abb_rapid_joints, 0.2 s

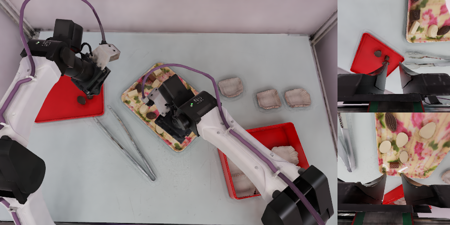R joints 38 121 99 -53 -4 -16, 342 -35 69, 16 22 -96, 81 -58 0, 46. L joints -5 129 117 -63 11 38, 472 251 96, 24 -22 -95, -70 -72 -1, 33. Camera 161 0 750, 33 1 -94, 2 -100 0
T_ROB_R: MoveAbsJ [38.2,121.2,98.8,-52.8,-4.3,-16.1], vmax, fine, tool0;
T_ROB_R: g_MoveTo 46.2;
T_ROB_L: MoveAbsJ [-4.8,128.9,116.7,-63.0,11.0,37.7], vmax, fine, tool0;
T_ROB_L: g_MoveTo 33.1;

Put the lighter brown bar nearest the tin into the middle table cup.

T_ROB_R: MoveAbsJ [38.3,122.5,96.5,-48.9,-4.2,-16.0], vmax, fine, tool0;
T_ROB_R: g_MoveTo 46.6;
T_ROB_L: g_MoveTo 32.3;
